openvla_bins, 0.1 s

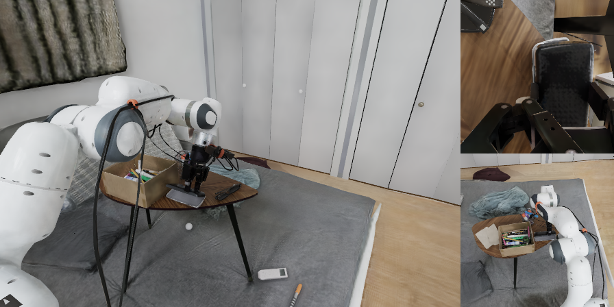R -144 137 954, -22 98 -1, -46 -11 -88, 55. Camera 567, -1 -91 -41

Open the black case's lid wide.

128 128 128 128 128 128 43
